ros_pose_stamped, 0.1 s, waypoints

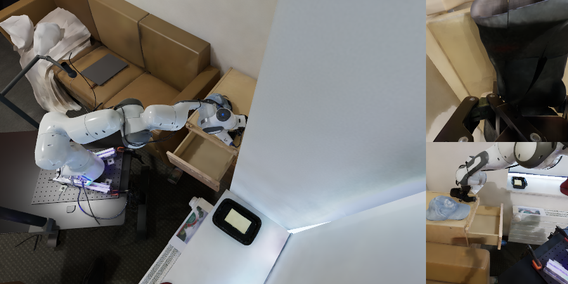R 816 225 8, 28 26 -92, -65 76 2, 63. Camera 622 -485 1258, 4 45 -89, 100 -7 0
pose: {position: {x: 0.8164, y: 0.2246, z: 0.0084}, orientation: {x: -0.336, y: 0.921, z: 0.077, w: 0.182}}
gripper: {position: 0.0629}

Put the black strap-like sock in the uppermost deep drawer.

pose: {position: {x: 0.8185, y: 0.2246, z: 0.0074}, orientation: {x: -0.343, y: 0.919, z: 0.068, w: 0.180}}
gripper: {position: 0.0183}
